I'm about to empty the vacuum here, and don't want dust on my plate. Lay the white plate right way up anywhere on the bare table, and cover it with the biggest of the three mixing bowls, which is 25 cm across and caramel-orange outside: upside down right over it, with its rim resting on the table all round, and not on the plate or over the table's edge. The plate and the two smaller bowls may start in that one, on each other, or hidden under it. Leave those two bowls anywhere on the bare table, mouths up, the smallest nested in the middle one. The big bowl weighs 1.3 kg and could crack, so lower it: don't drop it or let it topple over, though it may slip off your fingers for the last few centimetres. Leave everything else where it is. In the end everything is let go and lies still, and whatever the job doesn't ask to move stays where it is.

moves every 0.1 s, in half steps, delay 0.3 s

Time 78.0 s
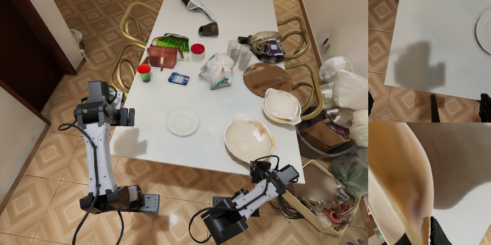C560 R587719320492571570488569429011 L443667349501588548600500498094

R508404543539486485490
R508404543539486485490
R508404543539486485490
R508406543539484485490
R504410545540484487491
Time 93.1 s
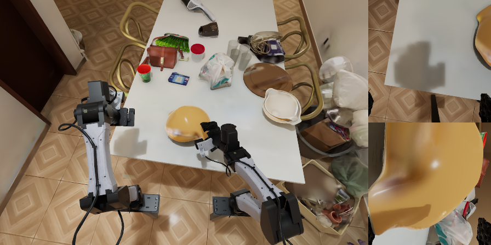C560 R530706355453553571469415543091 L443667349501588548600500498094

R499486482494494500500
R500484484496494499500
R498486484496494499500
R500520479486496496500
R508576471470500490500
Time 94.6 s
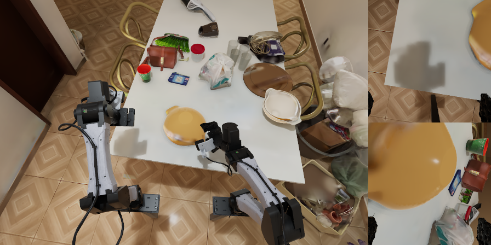C560 R530704352451556567467417546091 L443667349501588548600500498094

hold
hold
R498500507504500501460
R494500514509502504460
R489516520511502503460
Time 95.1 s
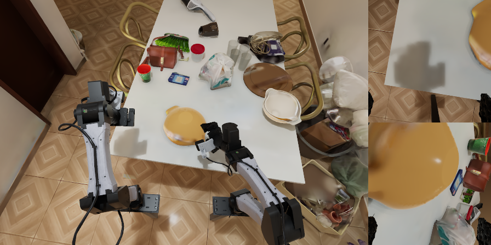C560 R530705352452557567467418546091 L443667349501588548600500498094

R485526527514502504460
R481538528514500506460
R477542529516500506478
R475536530516500506500
R472530533516498506500
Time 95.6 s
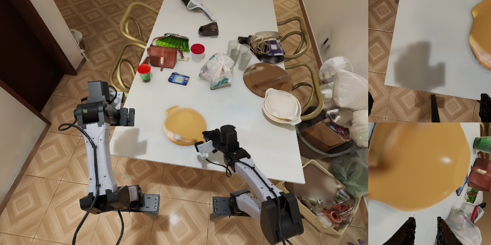C560 R530713353453558567467418548003 L443667349501588548600500498094

R473520539514500506500
R473516539514500506500
R473510537512500505500
R474506532510500506500
R476496532510500506500
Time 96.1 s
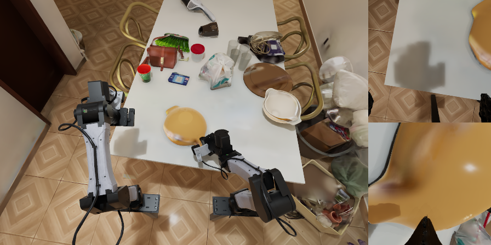C560 R527727355453559566466419549000 L443667349501588548600500498094

R476488534510500506500
R475482536510498506500
R473482537507498504500
R472484535507498502500
R474486532505498503500
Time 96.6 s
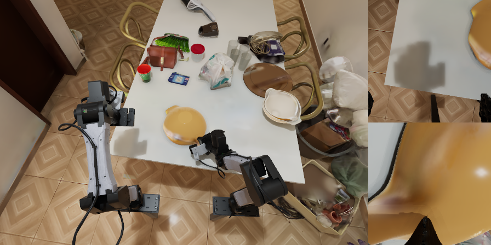C560 R525731358453559566467419548000 L443667349501588548600500498094

R475486530
R478488525
R483488519
R484488517
R484488517
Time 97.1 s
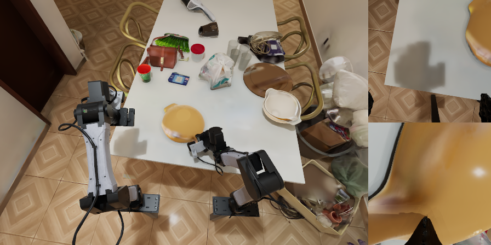C560 R523731362453558566467419548000 L443667349501588548600500498094

R484488517
R484488517
R487488512
R492490508
R495490505
R495492505
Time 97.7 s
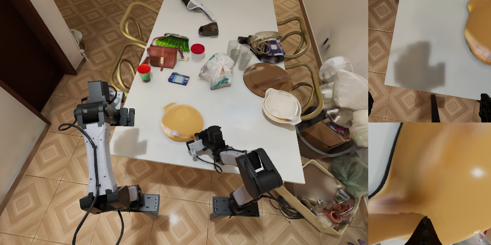C560 R522731363453558566467418547000 L443667349501588548600500498094

R495492505
R495492505
R497492505
R497492505
R499492504
R503494495500500500500
R510500483498498499500
R523500456491498496500
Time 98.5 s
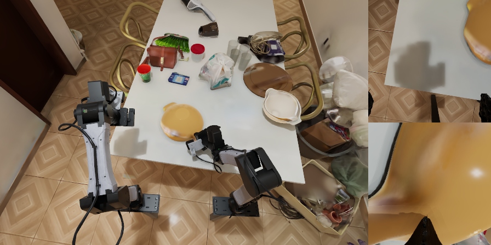C560 R521730364452557567467418547000 L443667349501588548600500498094

R536494436486498494500
R547472414481498493540
R554462402479496491540
R556450410481496493540
R552448417481496493540
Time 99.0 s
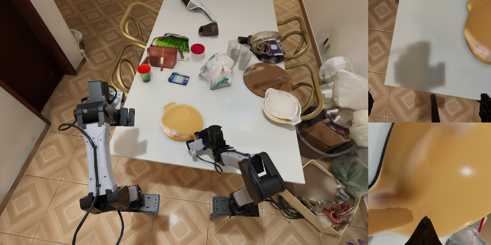C560 R522723360452555568468417545015 L443667349501588548600500498094

R535456440486496496540
R523452464493496498528
R515480473493496498512
R512502476491498496505
R510512476491496496500
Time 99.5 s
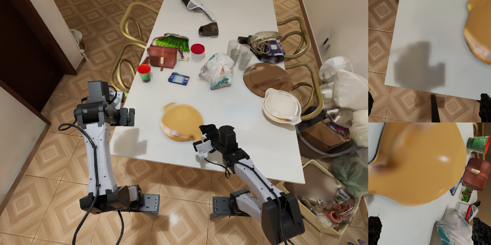C560 R529706353452553570469415543090 L443667349501588548600500498094

R509510479493496498500
R507506481
R508504483
R506504486
R505506488
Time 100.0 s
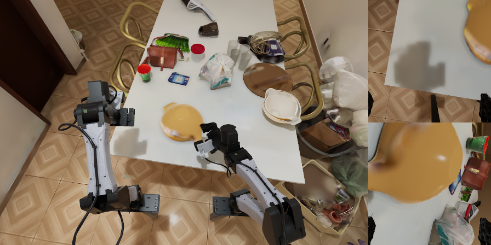C560 R530705351452555569468417545094 L443667349501588548600500498094

R502508491
R501506496
R501506498
R502506499
R502504499
